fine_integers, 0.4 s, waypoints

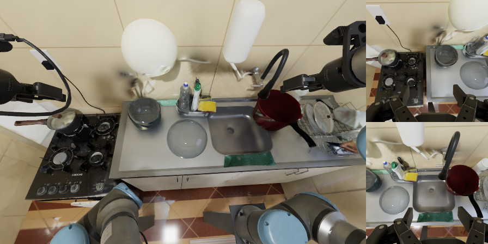R 379 -379 526, 49 -2 -87, -1 -100 2, 88. L 371 364 518, 47 -1 -88, 0 -100 1, 88. Camera 76 1 852, 52 -5 -85, -6 -100 3
37863,-37924,52607,30162,-8,7968,8760,37138,36446,51836,30388,43,7580,8760

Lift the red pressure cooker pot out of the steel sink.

37863,-37924,52607,30162,-8,7968,8760,41131,36214,46836,30106,-2589,7068,8760
